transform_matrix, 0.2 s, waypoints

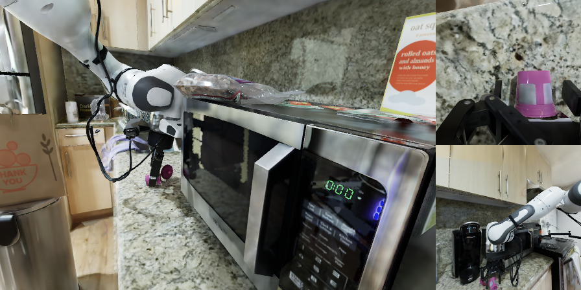R 635 105 23, -15 15 -98, 54 84 5, 68. Camera 319 -456 321, 71 65 -27, 69 -73 6
matrix: -0.827 0.540 -0.154 0.635 0.520 0.840 0.153 0.105 0.212 0.047 -0.976 0.023; gripper: 0.068

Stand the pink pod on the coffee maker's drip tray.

gripper: 0.028
